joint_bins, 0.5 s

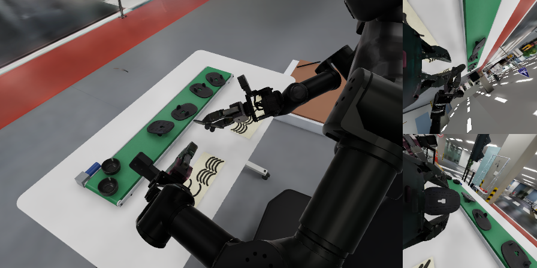R joints -8 -37 53 -114 -87 -13 -32, 450 -15 86, 78 43 -45, -9 -64 -76, 80. L joints -18 53 -30 -88 78 40 -45, 428 141 127, 25 -94 -23, -48 -33 81, 30. Camera 113 645 799, 33 -62 -72, -88 -47 0

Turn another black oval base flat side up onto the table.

106 135 142 129 154 168 60 178 107 149 107 130 62 108 81 50
